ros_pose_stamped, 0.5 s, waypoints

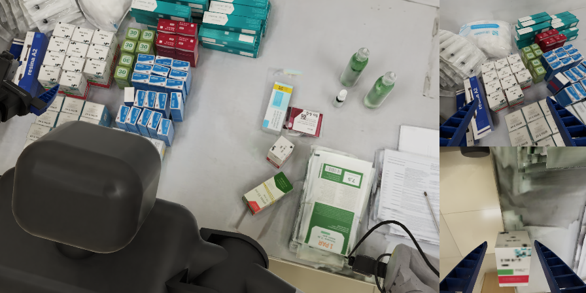R 115 -593 35, 0 -6 -100, 99 -10 0, 73. L 339 309 229, 78 -24 -58, -30 -95 -1, 102. Camera -39 -217 1338, 28 7 -96, 25 -97 0
right_pose: {position: {x: 0.1146, y: -0.5928, z: 0.0353}, orientation: {x: 0.741, y: 0.670, z: -0.021, w: 0.019}}
right_gripper: {position: 0.0728}
left_pose: {position: {x: 0.3394, y: 0.3090, z: 0.2289}, orientation: {x: 0.878, y: -0.139, z: 0.453, w: 0.064}}
left_gripper: {position: 0.1022}

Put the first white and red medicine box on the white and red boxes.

right_pose: {position: {x: 0.1164, y: -0.5929, z: 0.0207}, orientation: {x: 0.743, y: 0.669, z: -0.019, w: 0.019}}
right_gripper: {position: 0.0335}
